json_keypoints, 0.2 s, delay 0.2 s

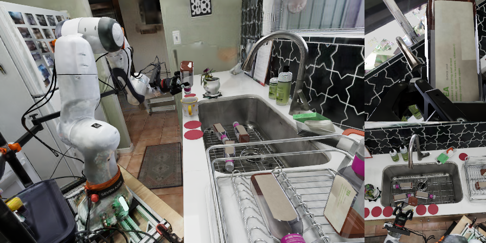R 521 10 469, 29 -92 25, -73 -38 -56, 60. Camera -119 -617 675, 60 67 -44, 70 -71 -13
{"arm": {"points": [486.2, 121.0, 438.9, 550.3, 25.6, 491.5, 492.0, -5.1, 446.6]}}

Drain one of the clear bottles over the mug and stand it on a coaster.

{"arm": {"points": [489.0, 121.5, 438.2, 538.0, 18.0, 479.4, 508.8, 2.9, 456.7]}}
